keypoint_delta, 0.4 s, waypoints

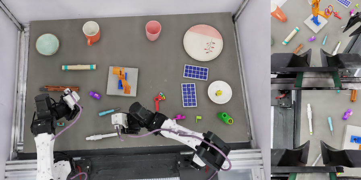R -53 1346 185, -74 67 -5, -8 0 100, 40. L -259 1263 270, 63 56 54, 65 0 -76, 34. Camera 1441, 0 97 26, 100 0 0

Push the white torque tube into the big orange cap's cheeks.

R434536478499496496492493486 L485455498500488520485492518
